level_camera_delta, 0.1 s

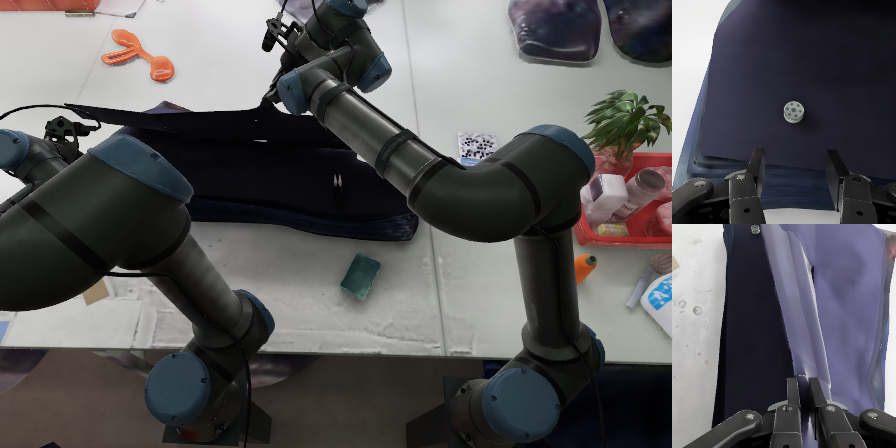R -155 696 754, -61 79 -1, 12 10 99, 9. L -583 847 646, 3 87 50, 100 0 -5, 44. Camera 1009, 1 86 51, 100 -1 0

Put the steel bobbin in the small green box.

R500500500500500500491 L500509515500500500499
